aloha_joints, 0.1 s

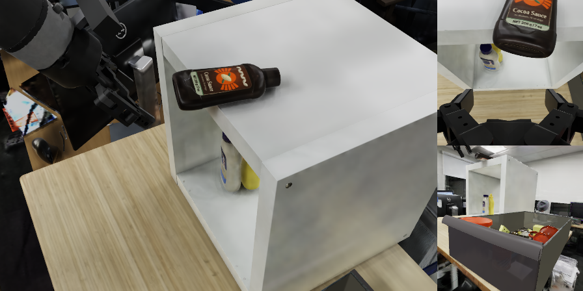R joints -199 -109 110 -125 -82 -12, 501 9 419, 57 -4 -82, -8 -100 -1, 85. Camera 348 -487 847, 35 60 -72, 86 -51 0
[-3.467, -1.905, 1.925, -2.184, -1.429, -0.203, 1.00]

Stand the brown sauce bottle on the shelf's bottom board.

[-3.452, -1.849, 1.772, -1.987, -1.475, -0.172, 1.00]
